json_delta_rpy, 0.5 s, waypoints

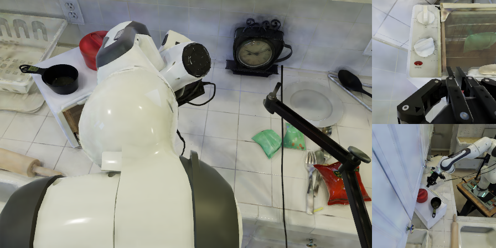R 671 -211 201, 71 14 -69, -21 98 -2, 11. Camera 18 -66 840, 55 -23 -80, -38 -92 0

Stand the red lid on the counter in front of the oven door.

{"arm": {"position": {"x": 9.3, "y": 43.3, "z": 86.1}, "rotation": {"roll": 3.6, "pitch": -11.6, "yaw": 4.7}, "grip": 0.56}}
